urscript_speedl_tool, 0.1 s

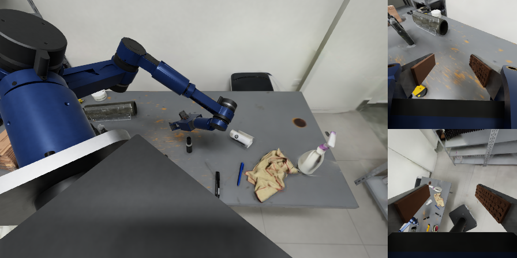R 573 103 -162, 37 81 46, 25 39 -89, 75. L -96 697 604, -54 60 59, 75 4 66, 61. Base. Head 40 51. Camera 871, -1 78 62, 100 1 0

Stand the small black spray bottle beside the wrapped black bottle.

speedl(in_tool([0.000, 0.000, 0.000, 0.00, 0.00, 0.00]), a=5) # right
rq_move(0) # right
speedl(in_tool([-0.029, 0.002, -0.005, -0.02, 0.02, 0.02]), a=5) # left
rq_move(44) # left
set_base([0.000, 0.000, 0.00])
set_head([0.00, 0.00])
